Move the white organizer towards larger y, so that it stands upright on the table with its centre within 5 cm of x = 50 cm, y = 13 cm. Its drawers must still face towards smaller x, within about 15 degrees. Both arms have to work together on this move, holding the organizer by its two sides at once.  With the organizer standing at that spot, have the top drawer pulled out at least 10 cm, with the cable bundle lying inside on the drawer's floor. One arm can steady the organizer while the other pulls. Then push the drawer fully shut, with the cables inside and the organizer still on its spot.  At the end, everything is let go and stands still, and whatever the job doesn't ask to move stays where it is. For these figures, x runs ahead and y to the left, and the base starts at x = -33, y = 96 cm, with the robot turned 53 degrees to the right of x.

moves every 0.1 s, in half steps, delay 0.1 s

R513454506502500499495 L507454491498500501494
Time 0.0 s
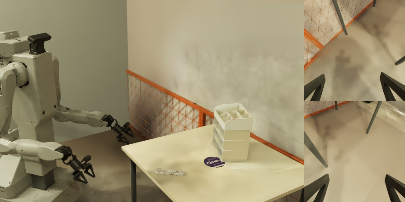C520 R409769648572561466468486406089e269740706 L460771780577561480464515408089e315740827 E500529

R525404510503502497495 L516404481496500500494
R539372513502502493491 L526370473493500494490
R546368515501500491494 L534358466491502493494
R544380516502500493491 L531370467492502496491
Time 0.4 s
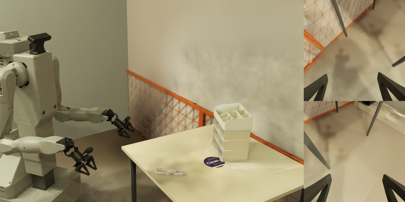C520 R413753650572561467467488406080e274739705 L461756777576562480464514408079e319739825 E500529

R544386516502502495494 L531378467492500496495
R547386517504502494492 L534378464492500496492
R549384522505502496495 L527386469496500500495
R526420507 L520414478497502499500
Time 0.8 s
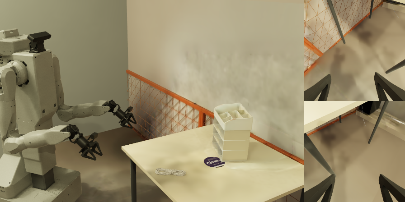C520 R423732655576557469467493406069e283736701 L466736770577559476464509407069e329736822 E500529

R530414495497502503500e514432296 L530406489502500499495e639428662
R542394499497504503495e543424305 L540384487502498499495e659416646
R563372515500502500491e575418329 L545364466500500500493e671406616
R577352518499502498493e603416357 L556340456497502499500e678398583
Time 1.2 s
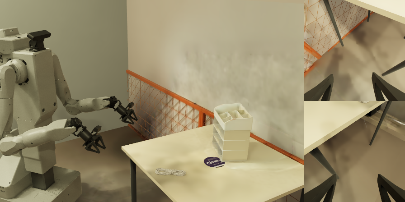C520 R428723657575559469466494406063e286729681 L469727766576560475464507407062e342728836 E500529

R558380506497502499495e582428393 L549364471499500496493e645408568
R564380512499502498500e592434425 L553366472e630416533
R573378520e603436449 L554368463499500496500e620420507
R584376524500502494500e612438469 L559368452496500495500e613424482
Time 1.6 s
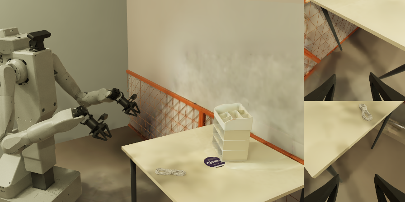C520 R437708661575558469466494406056e297720666 L474711760576559474464506407054e361719844 E500529

R591376532502500493500e620434483 L557370441494500496500e608424469
R596376539502500493492e622432495 L561372439494500496493e604422459
R598376540502500493492e627434515 L562370437494500496493e600418452
R601376542502500493493e622434525 L566368437494500496493e595416446
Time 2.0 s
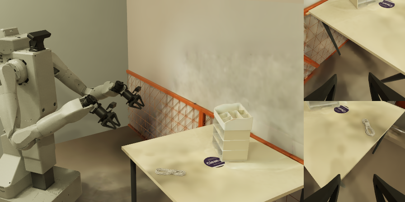C520 R451689665576557469465496406050e317709663 L483692750577558473464504407049e379707839 E500529

R600378544504500494500e615422540 L565366433494500496500e586398445
R596382546504500494495e606420544 L563366430492500496495e580396440
R587386545 L558366427492500496500e570386442
R579398539501502497495 L558370432492500496494e568392441
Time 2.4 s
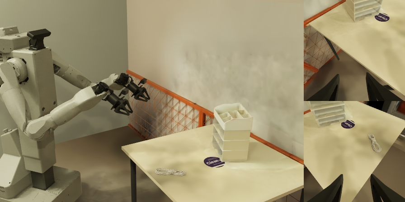C520 R470670672578555470465499406043e337697669 L493675740577557472464503407042e392693831 E500529

R578400537501502497500 L555376435494500496500e561398441
R548438525 L536412459495500498500e539436460
R518468513 L516452481
L503482497
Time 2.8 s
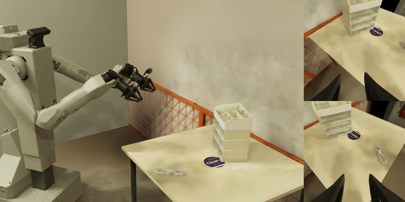C520 R482655678579554471465501406039e350684675 L502656730578555470464501407037e401678823 E500529

R496506495 L498506501
R497504497
L500494500
L503492501
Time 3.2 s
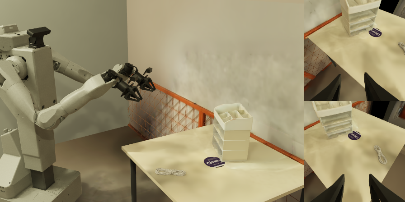C520 R482655678579554470465500406039e350684675 L501657729578555470464500407037e401678822 E500529

R498496501 L501494502
R498496501 L501496502
L500496500
L500494500
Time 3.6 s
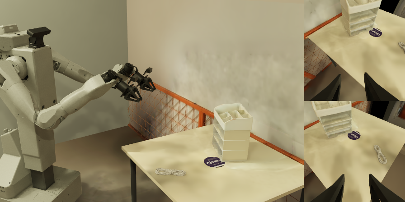C520 R482656678579554470464500407039e350685675 L502657730578555470464500407037e402678822 E500529

L499496498
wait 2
L500496500
L500496500 B504497502
B507493504
B511490504
B513487506
R500496500 B514486506
B514486506
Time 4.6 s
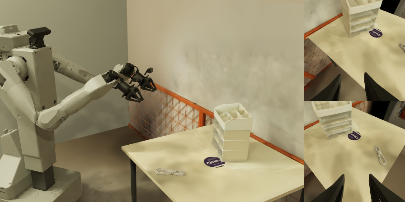C520 R484656677579554471465500406039e352685673 L503657729578555471465500406037e402678820 E500529

B514486507
B514486506
B514485507
B514485507
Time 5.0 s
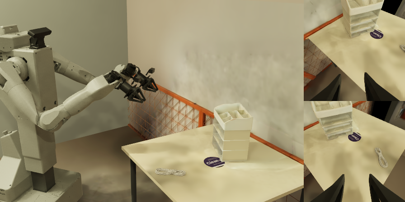C520 R487656676579554472466500406039e355685670 L506657728579555472466500406037e404678818 E500529

B515485506
B515485506
B515486506
B514486506
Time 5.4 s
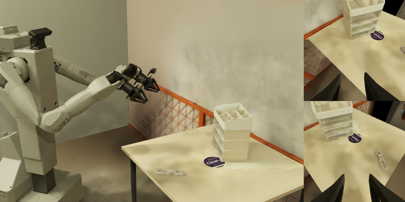C520 R490656674580554473468500405039e358685666 L508657726579555473467500406037e405678815 E500529

B514486507
B514486507
B514485507
B514485506
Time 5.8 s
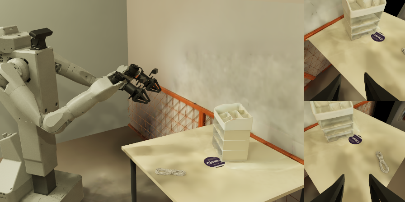C520 R494656672580554474469500405039e362685662 L511657724579555474469500405037e406678811 E500529

B514485506
B514485506
B514486506
B514486507
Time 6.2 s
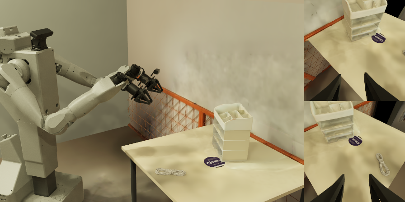C520 R497656670580554475470500404039e366685659 L514657723580555475470500405037e408678808 E500529

B515486507
B515486506
B515485507
B514485506
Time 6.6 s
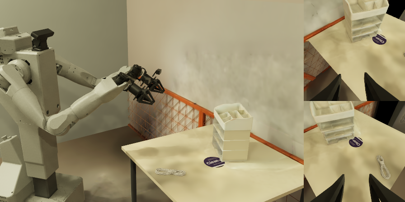C520 R501656668581554476472500404039e369685655 L516657721580555476471500404037e409678806 E500529

B514485506
B514485507
B514486507
B514486506
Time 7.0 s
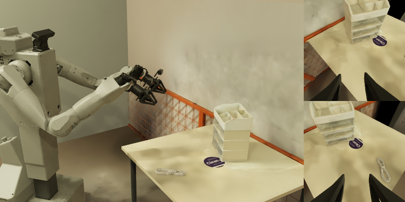C520 R504656667581554477473500404039e373685652 L519657720580555477473500404037e411678803 E500529

B514486506
B514485506
B514485506
B514485507
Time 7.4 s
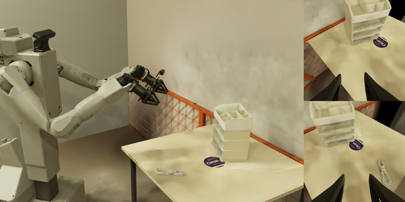C520 R507656665581554478474500403039e376685649 L521657719581555478474500404037e412678800 E500529

B514485507
B514486507
B514486506
B514486506
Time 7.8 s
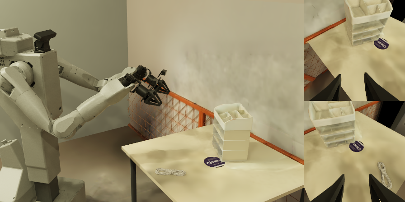C520 R510656664582554480476500403039e380685646 L524657717581555479475500403037e414678797 E500529

B514486506
B514485506
B514485507
B514485507
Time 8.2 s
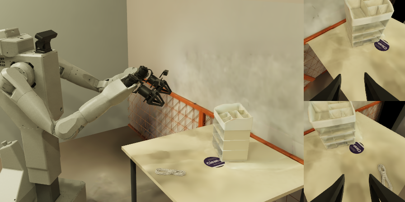C520 R514656662582554481477500403039e384685642 L527657716581555481477500403037e416678794 E500529

B515485507
B515486506
B515486506
B514486506
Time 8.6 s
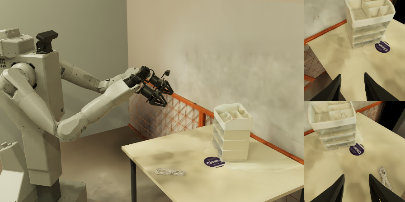C520 R518656661582554482478500402039e388685639 L530657715581555482478500402037e418678791 E500529

B514485506
B514485507
B514485507
B514485507
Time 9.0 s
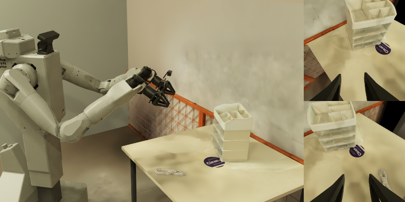C520 R521656659582554483480500402039e391685636 L533657714582555483479500402037e419678789 E500529

B514486506
B514486506
B514486506
B514485506
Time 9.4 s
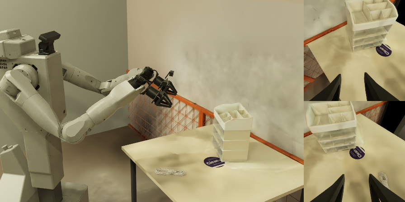C520 R525656658583554484481500402039e396685632 L536657712582555484481500402037e421678786 E500529

B514485507
B514485507
B514485507
B514486507
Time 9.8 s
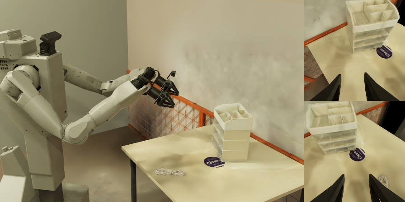C520 R529656657583554485483500402039e400685629 L539657711582555485482500402037e423678783 E500529

B514486506
B514486506
B514486506
B514485506
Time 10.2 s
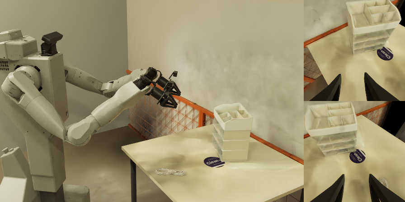C520 R532656656583554486484500401039e404685626 L541657710582555486483500401037e425678780 E500529

B514485506
B514485507
B514485507
B514485507
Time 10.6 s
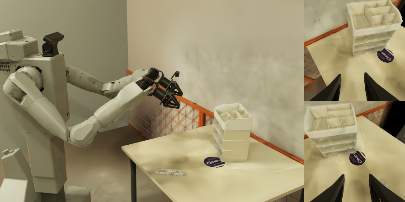C520 R536656654583554488485500401039e408685623 L544657709583555487485500401037e427678778 E500529

B514486506
B514486506
B514486506
B514485506
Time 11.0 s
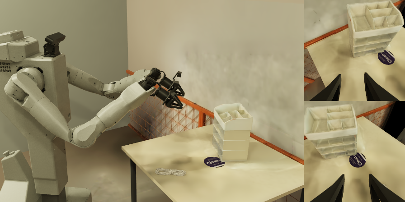C520 R539656653583554489486500401039e411685621 L547657708583555488486500401037e428678775 E500529

B514485507
B514485507
B514485507
B514486506
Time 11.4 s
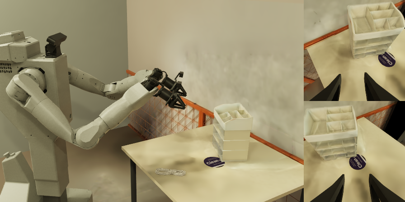C520 R543656652584554490488500401039e415685618 L550657707583555490487500401037e430678773 E500529

B514486506
B514486506
B514485507
B514485507
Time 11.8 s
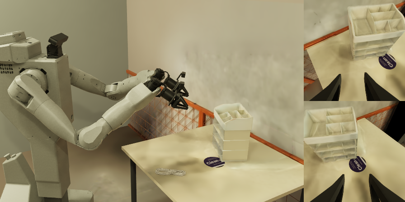C520 R546656651584554491489500401039e419685615 L553657706583555491489500401037e432678770 E500529

B514485507
B514485506
B514486506
B514486506
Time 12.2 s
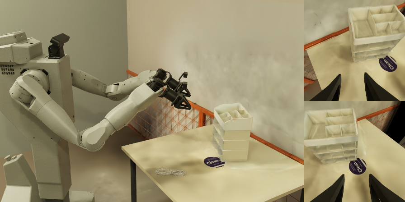C520 R550656650584554492491500400039e424685612 L556657705583555492490500400037e435678767 E500529

B514486506
B513485507
B513485507
B513485507
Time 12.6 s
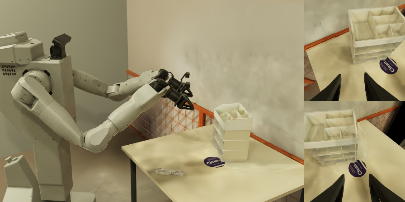C520 R554656649584554493492500400039e428685610 L558657705583555493491500400037e437678765 E500529

B514485507
B514486506
B514486506
B514486506
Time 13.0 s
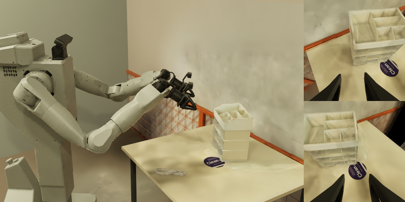C520 R557656649584554494493500400039e432685608 L561657704583555494493500400037e438678763 E500529

B514485506
B514485506
B514485507
B514485507
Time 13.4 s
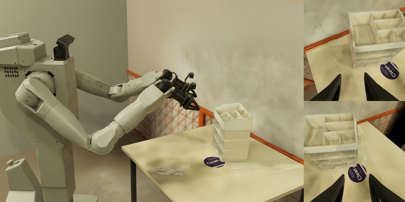C520 R561656648584554495495500400039e436685605 L564657703583555495494500400037e441678760 E500529

B514486507
B514486506
B514486506
B514485506
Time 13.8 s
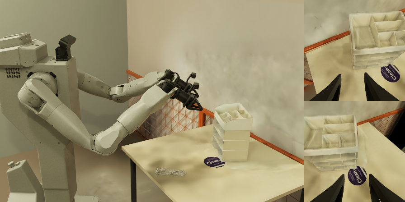C520 R565656647584554497496500400039e441685602 L567657702583555497496500400037e443678758 E500529

B513485507
B513485507
B514485507
B514486506
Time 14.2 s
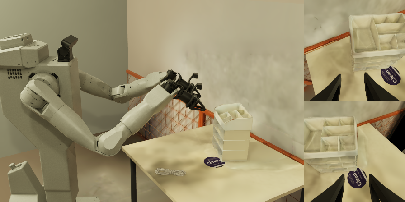C520 R569656646584554498498500400039e445685600 L570657702583555498497500400037e445678755 E500529

B514486506
B514486506
B514485507
B514485507
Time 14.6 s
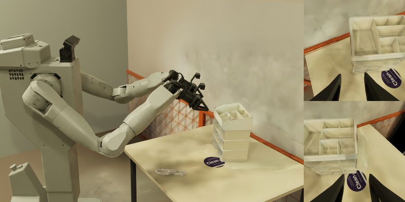C520 R573656646584554499499500400039e450685598 L573657701583555499498500400037e448678753 E500529

B514485507
B514485506
B513485506
B513486506
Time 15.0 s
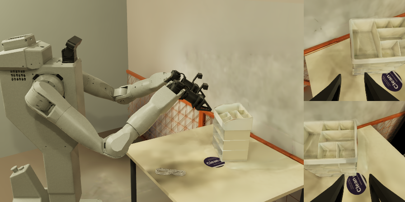C520 R576656645584554500500500400039e454685595 L576657701583555500500500400037e450678751 E500529

B513486506
B514486507
B514486507
B514485507
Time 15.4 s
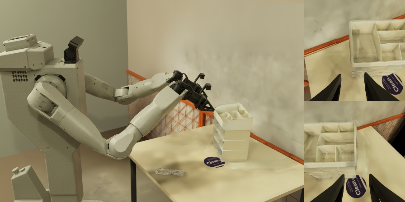C520 R580656645584554501502500400039e458685593 L579657700583555501501500400037e452678749 E500529

B514485506
B514485506
B514485506
B513485506
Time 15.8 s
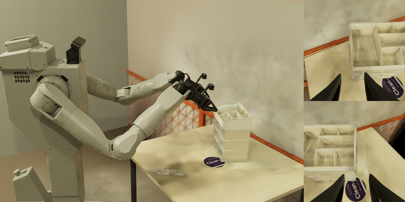C520 R584656644584554503503500400039e463685591 L582657700583555502503500400037e454678746 E500529

B513485507
B513486507
B514486507
B514486507
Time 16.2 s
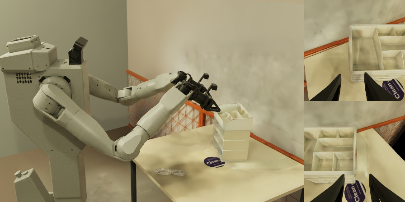C520 R587656644584554504505500400039e468685589 L585657699583555504504500400037e457678744 E500529

B514485506
B514485506
B510489504
B506492502
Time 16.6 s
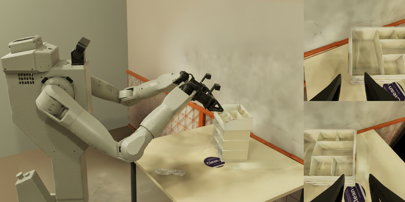C520 R591656643584554505506500400039e472685587 L588657699583555505505500400037e459678742 E500529

B503496501
hold
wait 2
R526510504 L526510504
R554524508 L553524510
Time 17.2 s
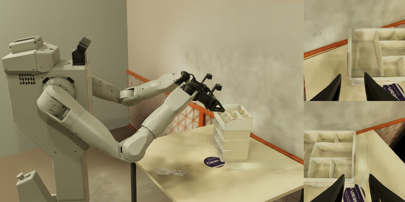C520 R592656643584554505506500400039e473685586 L589657698583555505506500400037e460678741 E500529

R546516505 L543522513e515462515
R546512501e521462489 L543512513e517454515
R555514510e525454492 L555508510
R542504505 L544500525
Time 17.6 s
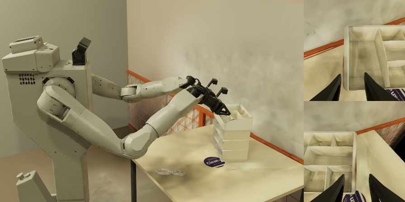C520 R601661644584554504505499400039e476680586 L597664697582556503504500400037e462673742 E500529

R537504493 L535510514
R538512499 L536514499e516468499
R530512504 L530518498e514468501
R524510506e512474497 L524508504
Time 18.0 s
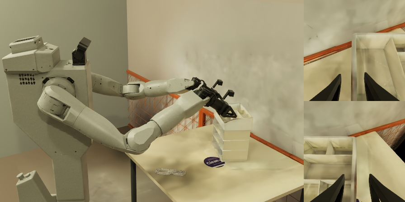C520 R610666644584555504505499400039e480674587 L606669702583556505506501400037e466668741 E500529

R522510504e511474493 L526496508
R522502502 L526502504
R516496495 L514506497
R514500499 L511506489e506480500
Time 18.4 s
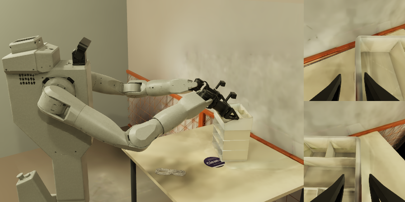C520 R614668646584555504506499400039e482671587 L611670704583555506507501400037e468665741 E500529

R512504503 L513506491500500498500e506478504
R512506503 L514502499
R512504505e506482494 L515490509
R512502505e508478495 L514498503
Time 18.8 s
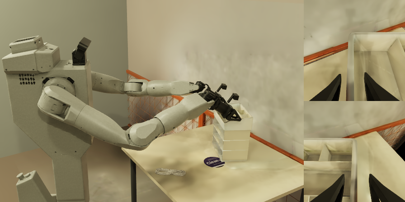C520 R616670645584555504505499400039e482669587 L613673702583555505506500400037e469663740 E500529

R510496501 L510502499
R508496497502500500462 L505502492500502500462
R504498496502500500462 L503498492500502500462
R502496500502500500477 L502494496500500498477
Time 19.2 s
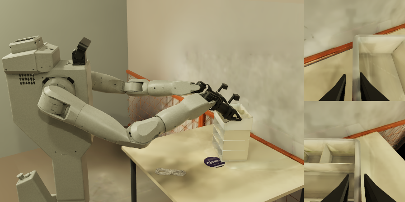C520 R617671647584555504506499400024e483667587 L614674704583555506507500400023e469662739 E500529

R500496500502500500493 L502494502502498498492
R500496500500500500493 L502494500502500500492
R500496500500500500493 L502494500502500500492
L500494502
R500496500 L500494500
L500496500
L500496500
L500494500
R500496500 L500494500
R500496500 L502494502
R500496500 L500496502
L500494500
L500496502
L500496502
L500496500
L500496500
R500480500 L500480502
R500464502 L500466502
R495458510500496500493 L487458509500496500492
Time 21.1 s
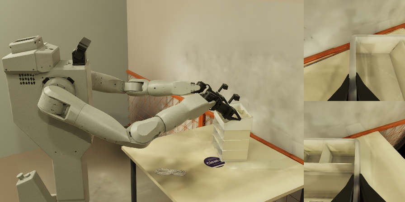C520 R617671647583555505506500400008e483667587 L614674703583556505506501400008e469662739 E500529

R493454514500494498493 L477452514498492498492
R486456529498490494493 L462456527496488494492
R481460541498486494493 L449462538496486494492e470508550
R488470529498490496493e507478486 L466474528496492496492e479498541
